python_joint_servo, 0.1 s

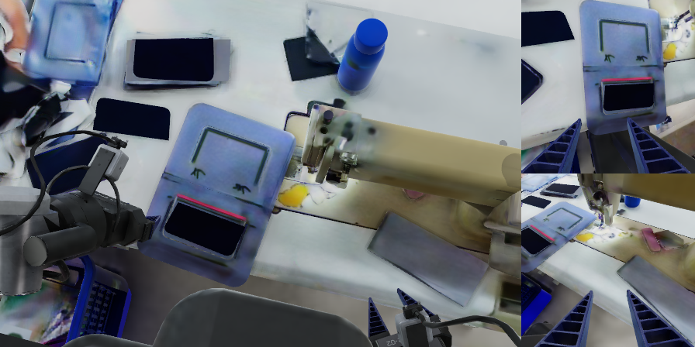R joints 44 -55 19 -136 0 11 -67, 208 -199 111, 71 41 -56, 50 -87 0, 45. L joints -40 90 -76 -140 28 39 8, 259 207 111, 37 -30 -88, -17 -95 25, 59. Camera 139 -15 1134, 21 5 -98, 21 -98 0
right.servo_j([0.773, -0.952, 0.336, -2.375, 0.004, 0.190, -1.178])
right.gripper.move(0.045)
left.servo_j([-0.702, 1.568, -1.328, -2.437, 0.484, 0.683, 0.141])
left.gripper.move(0.059)

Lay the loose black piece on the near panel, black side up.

finish()
